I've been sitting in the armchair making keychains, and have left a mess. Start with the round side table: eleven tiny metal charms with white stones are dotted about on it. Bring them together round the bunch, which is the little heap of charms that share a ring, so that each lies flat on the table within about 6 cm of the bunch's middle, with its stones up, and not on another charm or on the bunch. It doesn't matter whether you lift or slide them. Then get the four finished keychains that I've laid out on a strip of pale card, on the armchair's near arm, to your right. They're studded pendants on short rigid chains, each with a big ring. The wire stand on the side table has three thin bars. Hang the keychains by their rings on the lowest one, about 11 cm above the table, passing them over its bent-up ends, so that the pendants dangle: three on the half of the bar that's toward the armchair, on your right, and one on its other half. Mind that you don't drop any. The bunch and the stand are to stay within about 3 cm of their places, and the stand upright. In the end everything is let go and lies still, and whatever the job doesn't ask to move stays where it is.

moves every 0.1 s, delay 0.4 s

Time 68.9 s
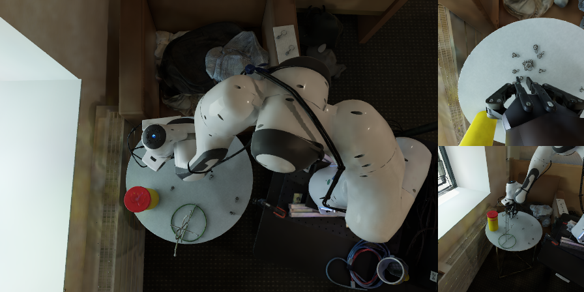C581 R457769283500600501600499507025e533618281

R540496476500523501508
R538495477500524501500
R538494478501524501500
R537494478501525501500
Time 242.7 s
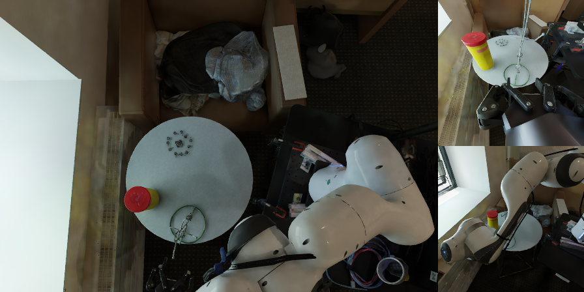C581 R465741191516562577598501479070e526638210

hold
hold
hold
hold
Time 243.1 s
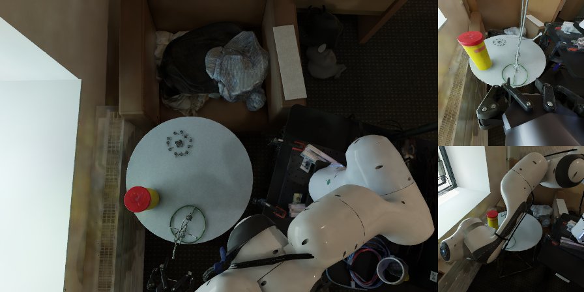C581 R466742190518562576597500477070e526639210

hold
hold
hold
hold
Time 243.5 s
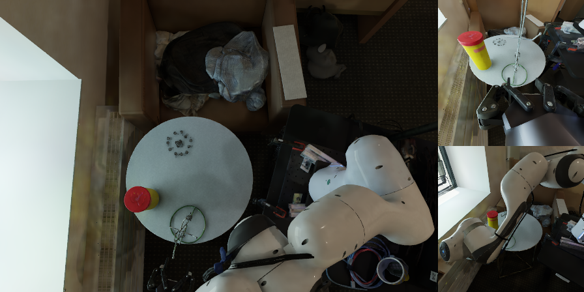C581 R466741190518563576597499477070e526639210

hold
hold
hold
hold
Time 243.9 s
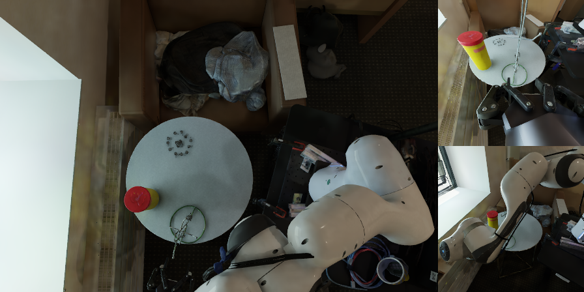C581 R466741190518563576597499477070e526639211

done
